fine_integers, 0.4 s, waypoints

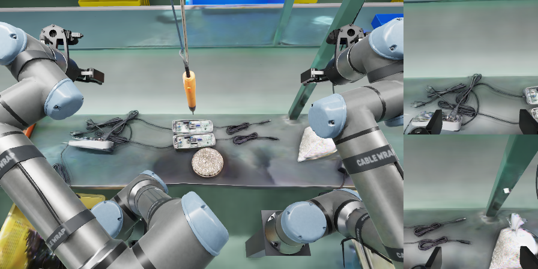R 375 -360 416, 46 0 -89, -1 -100 -1, 88. L 375 361 431, 50 0 -87, -2 -100 -1, 88. Camera -139 -12 983, 50 2 -86, 1 -100 -2
37537,-35962,41610,-30460,108,-7469,8760,37518,36132,43057,-30286,350,-8054,8760

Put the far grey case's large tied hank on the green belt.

37537,-35962,41610,-30460,108,-7469,8760,38282,36403,40640,-30458,1111,-7439,4721
